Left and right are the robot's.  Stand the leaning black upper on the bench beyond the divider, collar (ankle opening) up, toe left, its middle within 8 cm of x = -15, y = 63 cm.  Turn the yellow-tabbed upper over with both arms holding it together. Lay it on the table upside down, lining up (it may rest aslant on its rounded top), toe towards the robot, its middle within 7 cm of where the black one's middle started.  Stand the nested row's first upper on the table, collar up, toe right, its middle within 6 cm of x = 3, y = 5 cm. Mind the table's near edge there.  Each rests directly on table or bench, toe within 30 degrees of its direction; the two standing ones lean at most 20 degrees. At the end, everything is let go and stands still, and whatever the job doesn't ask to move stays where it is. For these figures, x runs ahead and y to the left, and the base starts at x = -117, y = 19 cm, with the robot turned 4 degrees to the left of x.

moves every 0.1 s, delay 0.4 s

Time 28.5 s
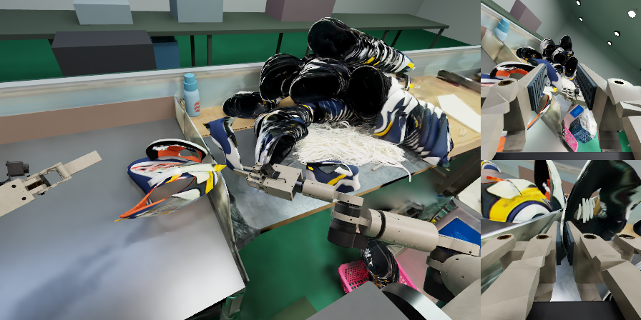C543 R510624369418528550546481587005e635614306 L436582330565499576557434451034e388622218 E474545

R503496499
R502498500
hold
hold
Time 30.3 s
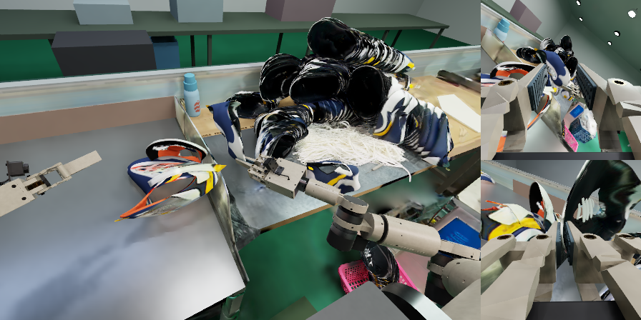C543 R509613370420515557553473581005e633617303 L436582330565499576557434451034e388622218 E474545

R489491491506501505496e489510491
R488490489506501505496e488510491
R487491486506500504496e487510490
R487490484507500504496e487510489
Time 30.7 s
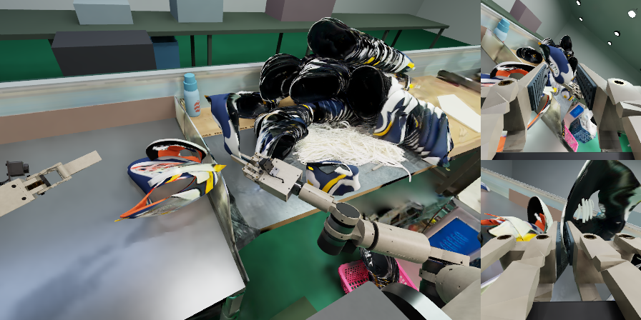C543 R505608367421505561556469577005e628621300 L436582330565499576557434451034e388622218 E474545

R486491482507500504496e487509489
R485492480506499504496e487509489
R485493478506499504496e487509488
R485494476506499504496e487508487
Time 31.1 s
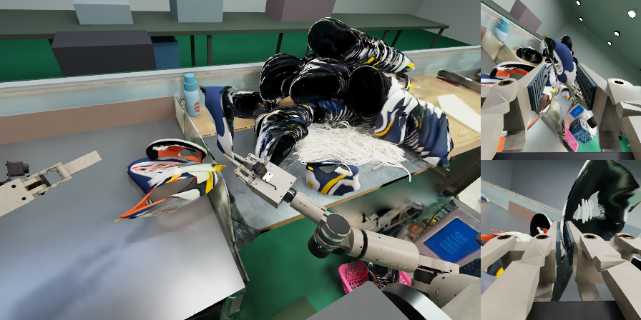C543 R500603361421493561560466573005e623625296 L436582330565499576557434451034e388622218 E474545

R483495474506498503496e487508487
R483496474506497502496e487507487
R484498473506497502496e488506487
R484498473506497502496e488506487
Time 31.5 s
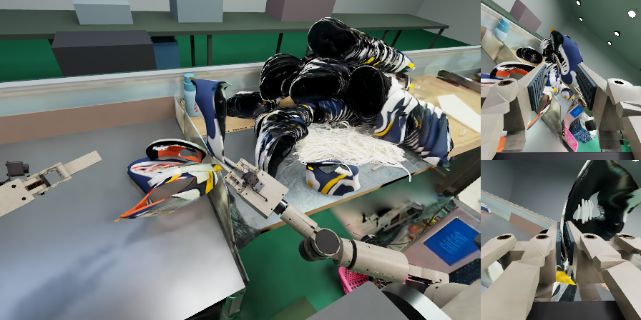C543 R493599352421481559561463570005e617628291 L436582330565499576557434451034e388622218 E474545

R483499473505497502496e488505488
R484500473505497502496e489504488
R485502473505496501496e490504488
R486502476504497501496e491503488
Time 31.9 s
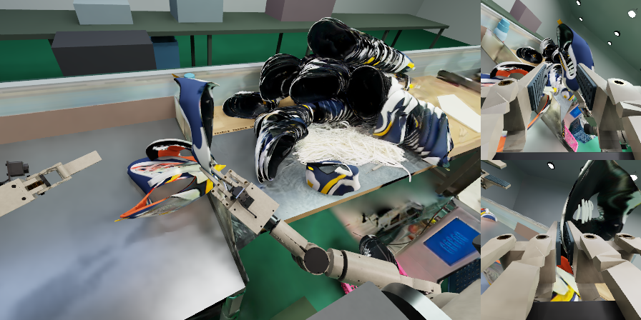C543 R486597339419472552559458569005e612631286 L436582330565499576557434451034e388622218 E474545

R487502477503497501496e491503489
R487503478503497500496e492502490
R489504481503497500496e493502491
R490504483503497500496e494502492
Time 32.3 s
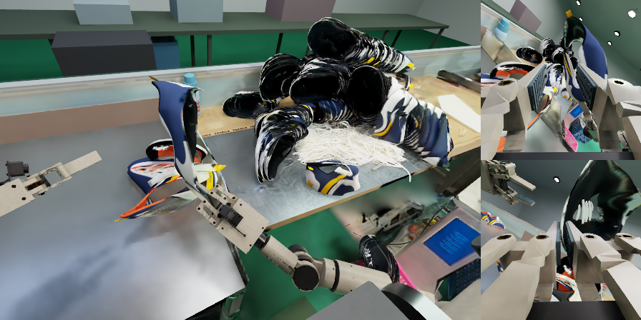C543 R478596326418465545557454569005e607633281 L436582330565499576557434451034e388622217 E474545

R492504486e495501493
R494503489501499499496e496501494
R495503492e497501496
R497503496e498500497
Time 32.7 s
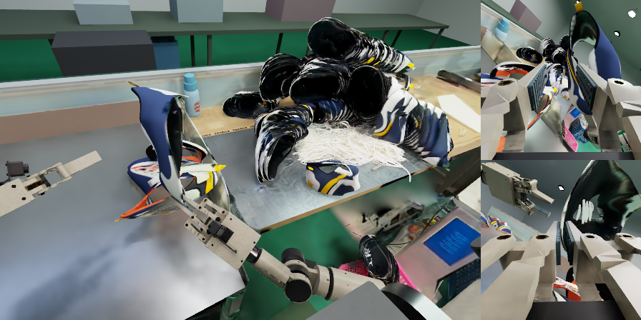C543 R474596318416463540554452569005e604634278 L436582330565499576557434451034e388622217 E474545

R499503498e499500498
R500502500
R499502500
R499503500
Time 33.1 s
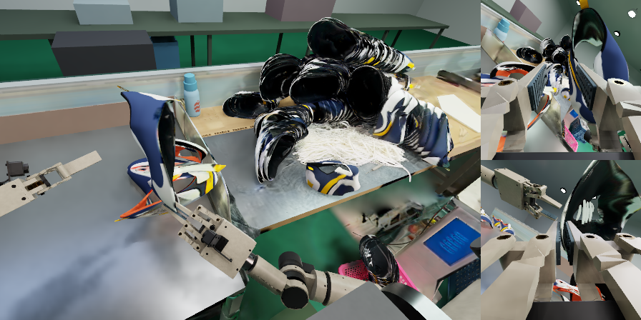C543 R472597315416462538553451569005e602634277 L436582330565499576557434451034e388622217 E474545

R500503501
hold
hold
hold
hold
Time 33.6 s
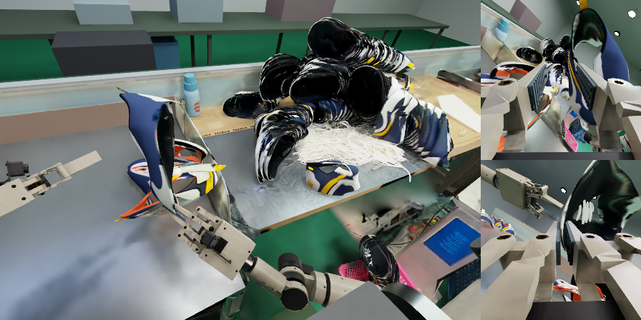C543 R472597315415463538553451569005e602634276 L436582330564499576557434451034e387620220 E474545

L508495509500502501500e497492511
L526484529500504504500e495473534
L538475541501504507500e496459546
L531479531501503506500e498465536
L513491512e500485514
L502498502
hold
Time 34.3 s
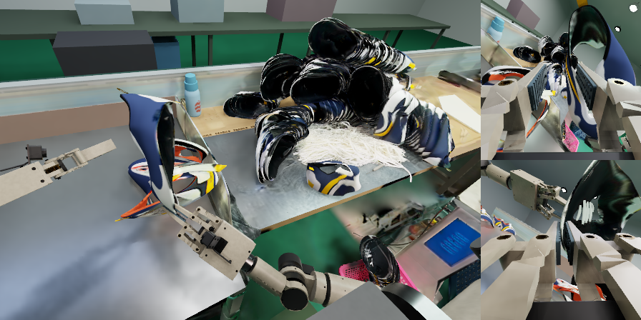C543 R472597315415463539553450569005e602634276 L446577341568502574558438448034e386614227 E474545

hold
hold
L505500507e506498504
L518500522500499499500e518492513
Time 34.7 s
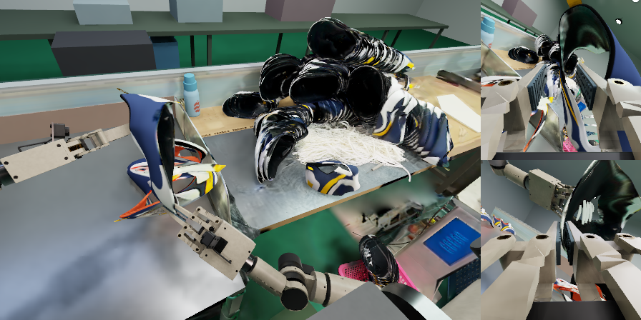C543 R472597315415463538553451569005e602634276 L449574345568504573559439447034e388606235 E474545

L529499530501498498500e525488518
L525499522e520490514
L511500508e509495506
L503500501
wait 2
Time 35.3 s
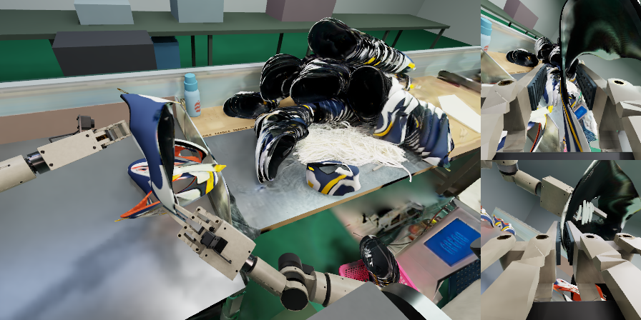C543 R472597315416463539553451569006e602634276 L458574355567502574559438448034e393604239 E474545

hold
L500500500500500500466
L500500500500500500466
L500500500500500500478
L500500500500500500493
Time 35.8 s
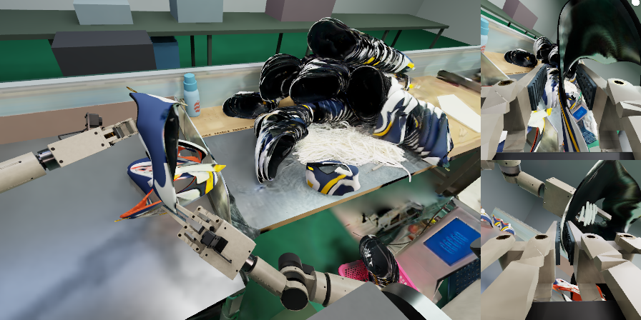C543 R472597315416463539553451569006e602634276 L459574355567502574559439448034e395603240 E474545

L500500500500500500493
L500500500500500500493
hold
hold
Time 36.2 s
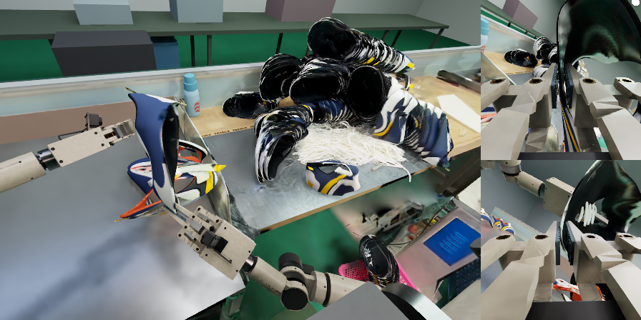C543 R472597315416463539553450569006e602634276 L459574355567502574559438448007e395603240 E474545

hold
hold
R500500500501500500521
R500500500501500500521
R500500500500500500516
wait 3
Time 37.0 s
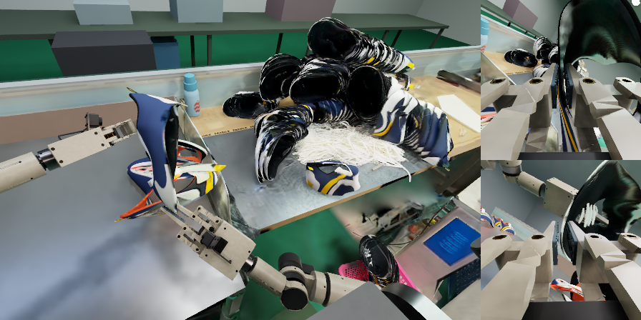C543 R472598315415463538553450569023e602634277 L459574355567502574559439448007e395603240 E474545

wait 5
R512506495e513500498
R534516485e536498490
R537517482e539496487
R517509491e518498494
R502502498
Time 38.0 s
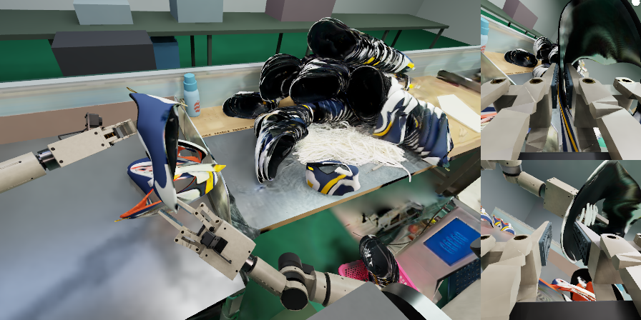C543 R474598314416462538553450568025e605634276 L458574355567502574559439448007e395603240 E474545

R500500500
hold
hold
R501499502498500501500e500500499
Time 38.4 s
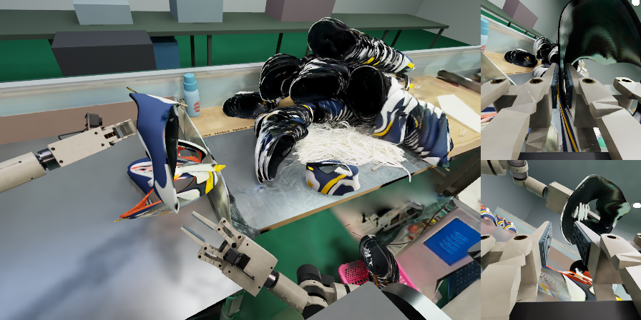C543 R484603310415463538553450569025e615633273 L459574355567502574559439448007e395603240 E474545

R503495506494500504500e500500499
R507490513489499507500e500500500
R510487519484499510500e500500501
R514484525480499514500e499500501
R517483529477498517500e499500501
R521483534474498520500e499500502
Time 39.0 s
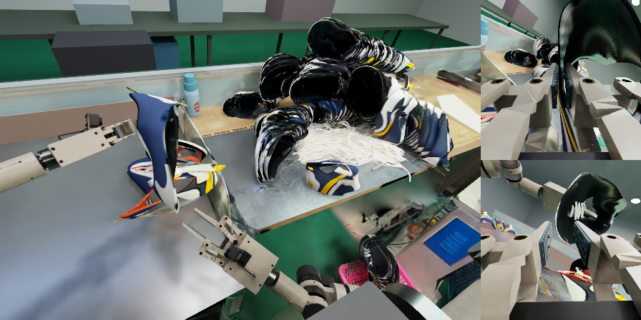C543 R485600313417462541555461574025e614633273 L459574355567502574559439448007e395603240 E474545

R524484537471498523500e499500502
R526487539469497525500e499500502
R529491540469497527500e499500502
R531495542469498529500e499500502
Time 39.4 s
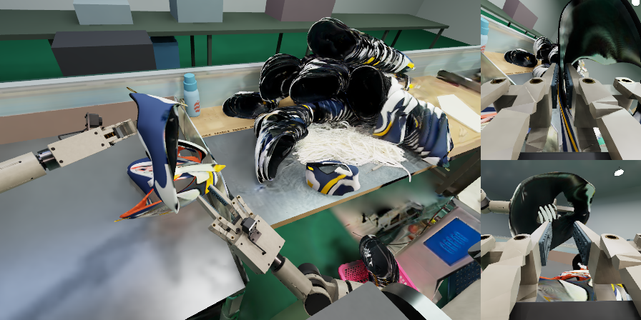C543 R493593326427459554558505582025e614633274 L459574355567502574559439448007e395603240 E474545

R531500541468498530500e498500502
R530505539469498531500e499500502
R529509536470498532500e499500502
R528514533471499532500e499500502
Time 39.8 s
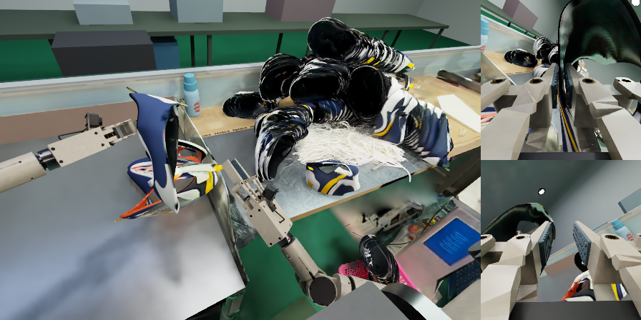C543 R506589345442462572538565565025e614633274 L459574355567502574559439448007e395603240 E474545

R526517529472500530500e499500502
R522519524474501529500e499500502
R519521520477501528500e498500502
R515521516479501525500e500500501
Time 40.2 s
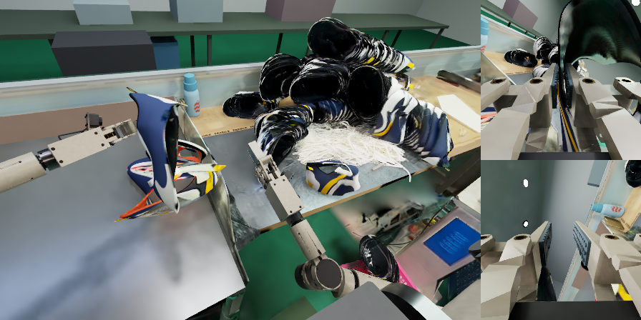C543 R520593361456476586494597524025e613633275 L459574355567502574559439448007e395603240 E474545

R513520513481502521500e499500501
R510517509485502518500e499500501
R507514506488502515500e500500501
R505511504491501510500e500500501
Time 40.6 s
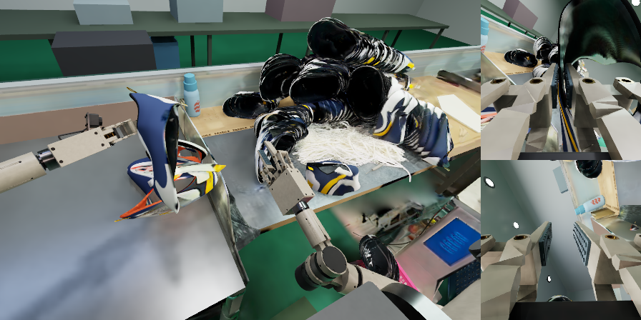C543 R528603371464494593453587488025e613633276 L459574355567502574559439448007e395603240 E474545

R503506503495500505500e500500500
R501502501e500500500
hold
hold
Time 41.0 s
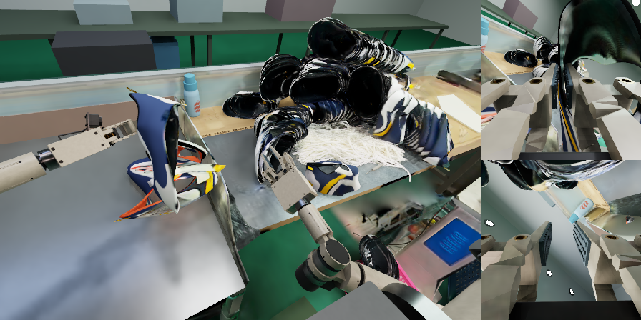C543 R532609374467504594434570473025e612633277 L459574355567502574559438448007e395603240 E474545

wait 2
R502500502499501501500e499500501
R508502508497503505500e499500504
R515504515494505509500e499499507
R522506521492508512500e498499510
R529507525490511516500e498498514
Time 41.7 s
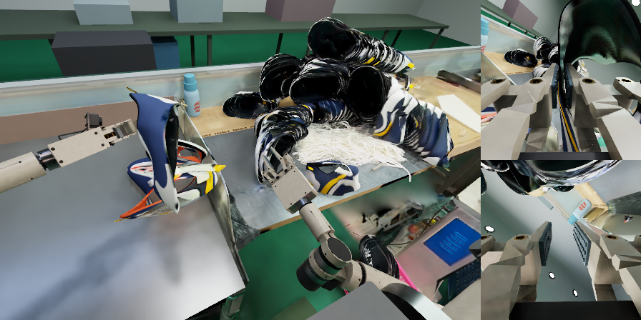C543 R533610375468506594431567472025e612633278 L459574355567502574559438448007e395603240 E474545

R534509527488513519500e498497517
R537511528487514522500e497497518
R539512527486516524500e497496519
R540513525486518526500e496495522
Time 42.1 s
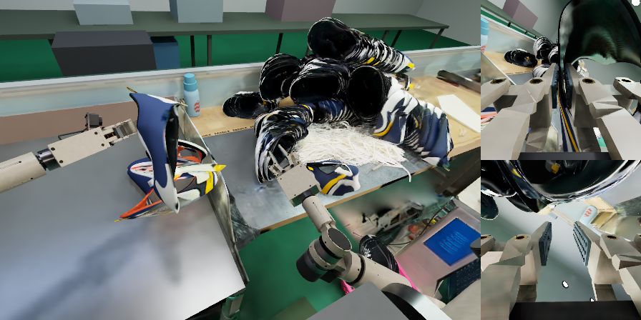C543 R544614385479515597415546475025e611633282 L459574355567502574559438448007e395603240 E474545

R539514522486519528500e498494522
R537516517485519530500e498493523
R533515513486520530500e497492522
R529514508486521529500e496491523
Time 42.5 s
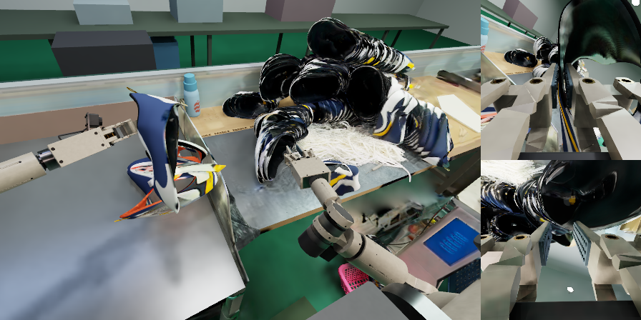C543 R560620395494529595401510491025e610631290 L459574355567502574559438448007e395603240 E474545

R523513503486520529500e497490523
R518510500487519528500e497489522
R513508497487519526500e497489521
R508506494487518523500e496488520
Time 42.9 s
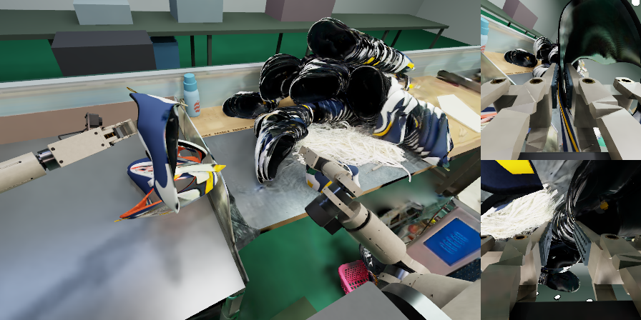C543 R576628400505554584413461530025e609627301 L459574355567502574559438448007e395603240 E474545

R505503492488516521500e497489518
R502502491489514519500e498490515
R500500491490512516500e499491513
R499498491492510513500e499492511
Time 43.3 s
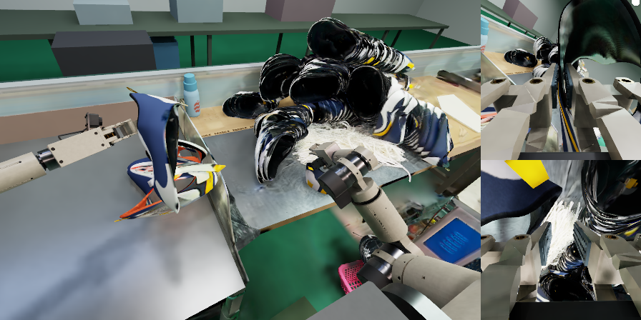C543 R581632399503571571442444559025e608623309 L459574355567502574559438448007e395603240 E474545

R499498493494508511500e499494508
R499498495495505508500e499496506
R499498497497503504500e499497504
Re500499501
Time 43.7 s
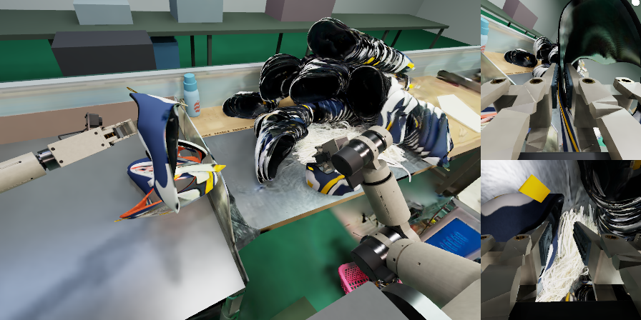C543 R581633394496581559470443577025e607619315 L459574355567502574559438448007e395603240 E474545

hold
hold
hold
hold
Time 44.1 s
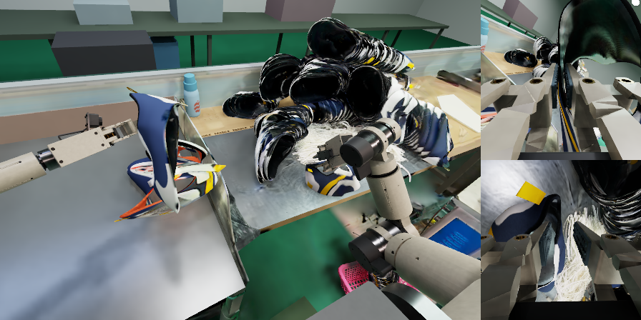C543 R581632392493583555479445581025e606617317 L459574355567502574559438448007e395603240 E474545

L508505494502502506494e499499501
L526517479506508521494e499497502
L538531464511514537494e500495504
L535540456515516546494e501494505
L524541457515516545494e501495504
L511534466513514537494e501495504
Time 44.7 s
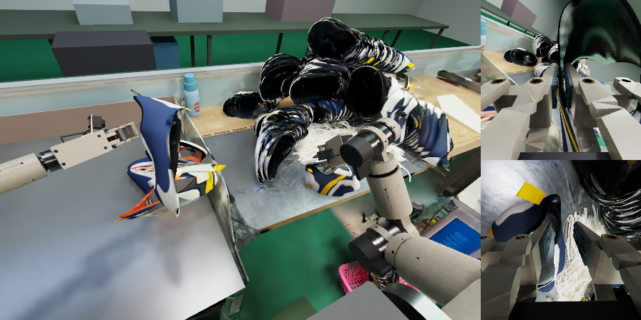C543 R581632393493583555479445581025e606617317 L464578350570510570565451442007e395602240 E474545

L503520480509509523494e500497502
L501506493503503508494e500498501
hold
hold
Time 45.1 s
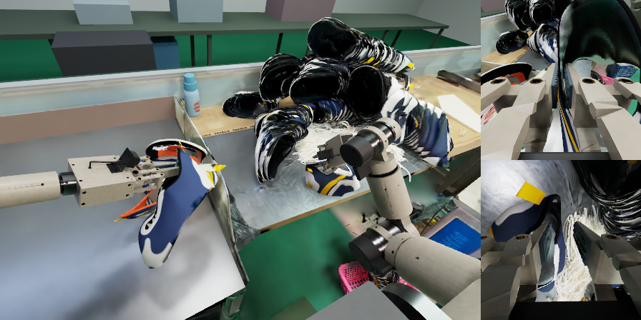C543 R581632392493583555479445581025e606617317 L475596333568544559561511422007e395601242 E474545

hold
hold
L506515496500502505494e506504499
L519548483501508517494e523513497
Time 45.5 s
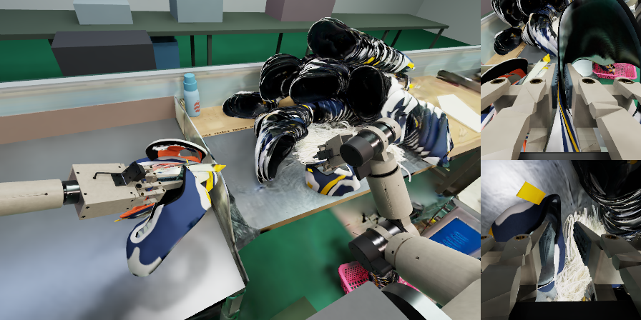C543 R581632392493583555479445581025e606617317 L475597331566547558558517420007e397601242 E474545

L530574469502515528494e540521492
L533575461503518531494e547521489
L528556462504517527494e543517488
L518530475503511517494e529509491
L508510491501504505494e511503497
L502502498
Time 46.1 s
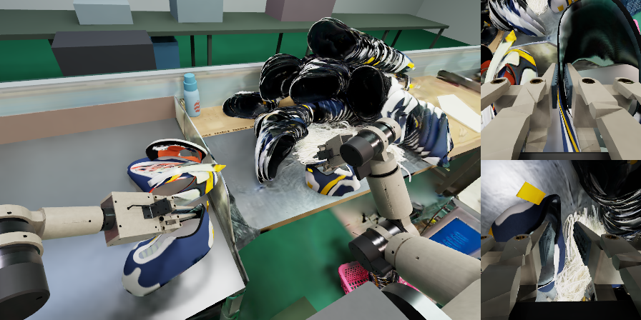C543 R581632392493583555479445581025e606617317 L487628317552571547525540412007e410607239 E474545

hold
hold
hold
L501505499500503499494e496503498
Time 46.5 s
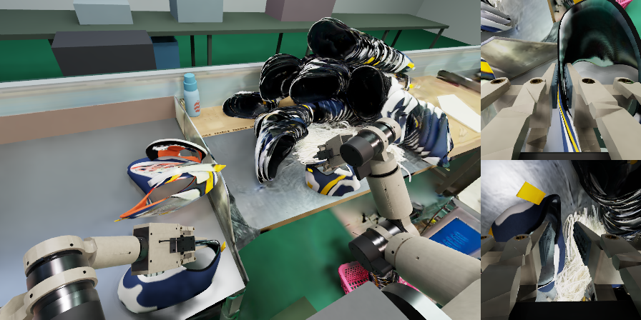C543 R581632392493583555479445581025e606617317 L491633313548575545516544411007e417610237 E474545

L502513497501509496494e487510493
L500513498502508495494e486511491
L498506499501503497494e493506495
L499502499
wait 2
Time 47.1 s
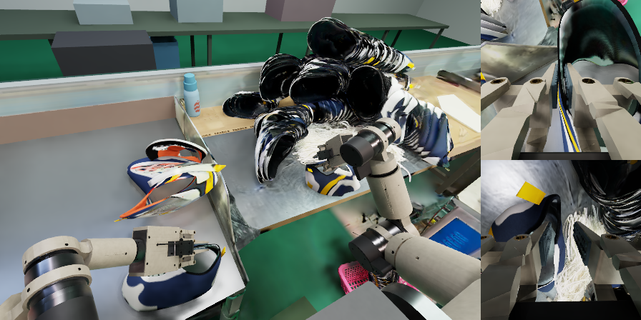C543 R581632392493583555479445581025e606617317 L491637312556571542509545411007e414612235 E474545

hold
L500500500500500500528
L500500500500500500528
L500500500500500500522
L500500500500500500505
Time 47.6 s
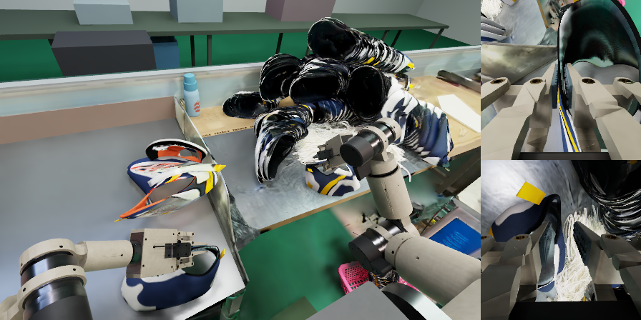C543 R581632392493583555479445581025e606617317 L491637312557571542509545411009e413613234 E474545

hold
hold
hold
L496495497
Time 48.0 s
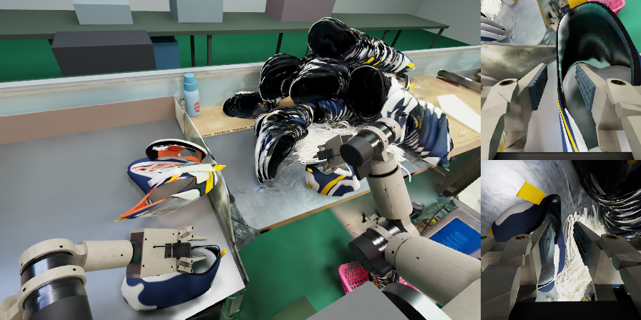C543 R581632392493583555479445581025e606617317 L491637312557571542509545411033e412613234 E474545

L491489494
L490487493
L490487493
L491482494
L492477495
L493473495
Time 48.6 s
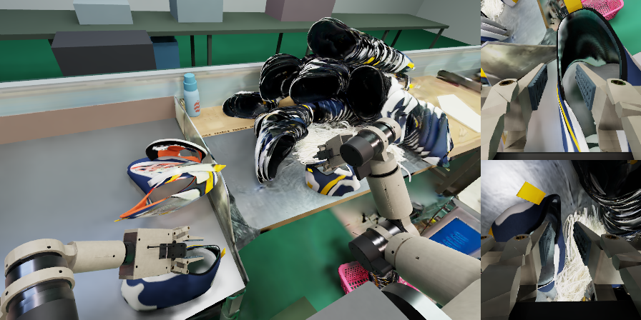C543 R581632392493583555479445581025e606617317 L487632309557571541509545411033e411613235 E474545

L493472495
L497484498
L500496501
hold
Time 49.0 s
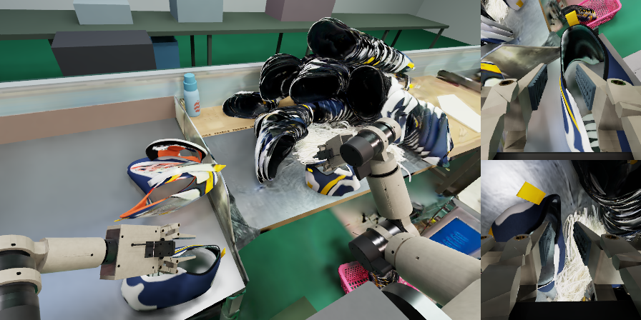C543 R581632392493583555479445581025e606617317 L484622306557571541509544411033e409610237 E474545

hold
hold
R499511506e502504496
R496532516e504509488
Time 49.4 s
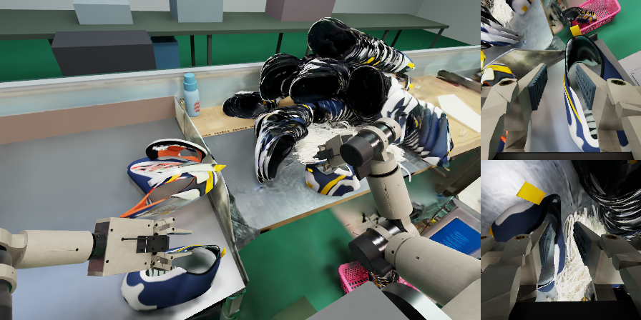C543 R581633393493583555479445581025e607618315 L483620306557571541509545411033e409608239 E474545

R497536514e503510487
R500518504e501505493
R501508500e501502497
R501503500
R500510500
R500503499
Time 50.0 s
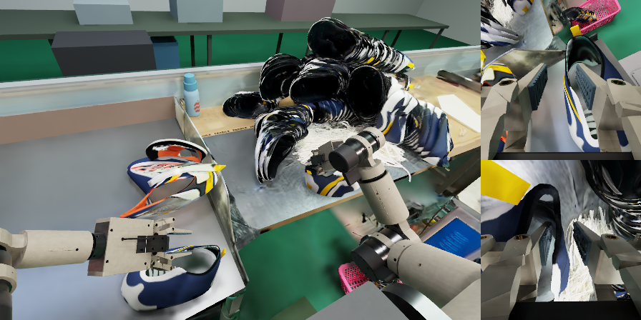C543 R580642398493583556479444580025e608620313 L483620306557571541509545411033e409608239 E474545

R500509499
R500503499
R500508499
R500502500
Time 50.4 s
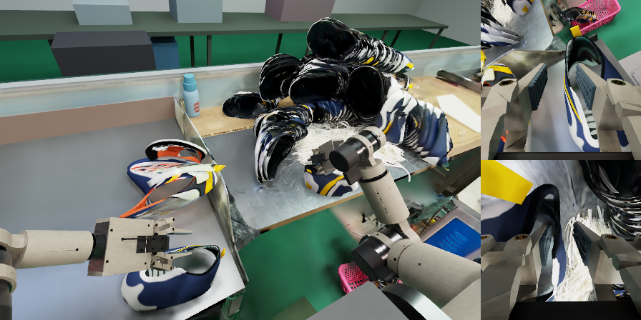C543 R580642398493583556479444580025e608620313 L483620306557571542509545411033e409608239 E474545

R499507499
R499503499
R499507499
R500502499
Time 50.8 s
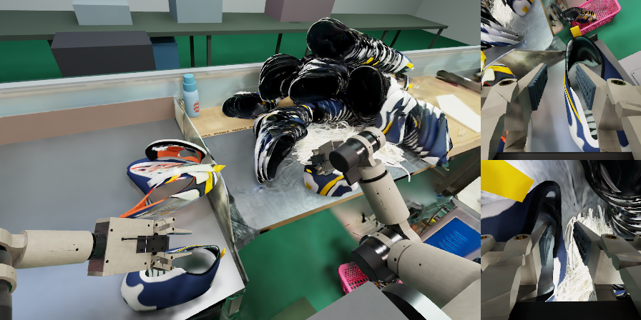C543 R580642398493583556479444580025e608620313 L483620306557571542509545411033e409608239 E474545

R499508499
R499503500
R499502499
R500502499500501500475
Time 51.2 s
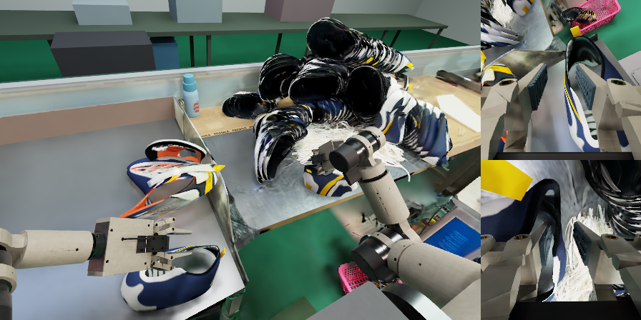C543 R580642398493583556479444580025e608620313 L483620306557571542509545411033e409608239 E474545

R500502499500501500475
R499502500500500500486
R499501500499500500491
R499501499499500500492
